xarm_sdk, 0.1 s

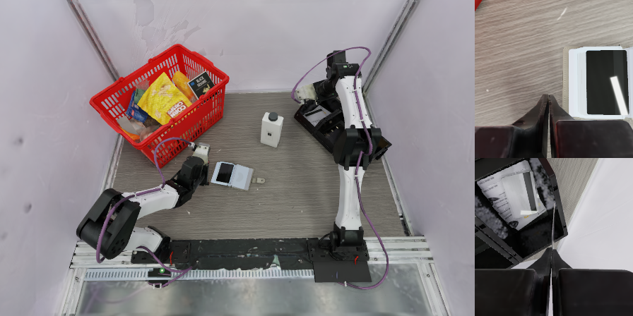R 576 -316 161, 44 16 -89, 83 30 46, 0. L 299 166 42, 79 -18 -59, -23 -97 0, 0. Camera -171 10 952, 50 2 -86, -1 -100 -3
right.set_servo_cartesian([575.8, -315.8, 161.0, 152.3, -0.3, 109.7])
right.set_gripper_position(3)
left.set_servo_cartesian([298.7, 165.7, 42.0, -179.7, -53.7, -13.4])
left.set_gripper_position(0)

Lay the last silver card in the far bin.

right.set_servo_cartesian([576.8, -315.0, 151.1, 151.6, -0.1, 109.9])
right.set_gripper_position(0)
left.set_servo_cartesian([299.1, 164.2, 43.9, -180.1, -53.9, -13.0])
